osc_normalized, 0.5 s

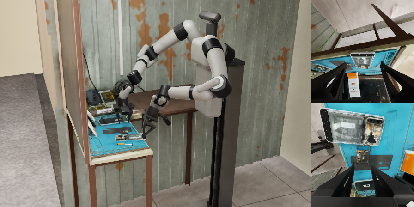R 462 -31 62, 1 5 -100, 99 -14 1, 44. L 383 79 49, 41 -11 -91, 25 97 0, 89. Camera 895 1711 816, -31 -89 -34, -94 33 0

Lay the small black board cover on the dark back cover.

[0.010, 0.030, -0.050, 0.007, 0.001, -0.021, -0.34, 0.011, -0.019, -0.038, 0.000, 0.000, 0.000, -1.00]
